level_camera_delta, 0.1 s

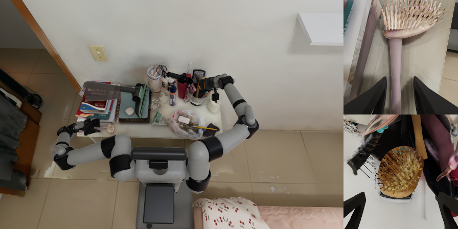R 235 994 755, -25 78 58, -94 -6 -33, 90. L -482 1219 530, 52 83 21, 20 12 -97, 33. Camera 1235, 1 88 47, 100 -1 0

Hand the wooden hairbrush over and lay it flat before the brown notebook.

R500500500500500500500 L500495499500500500501
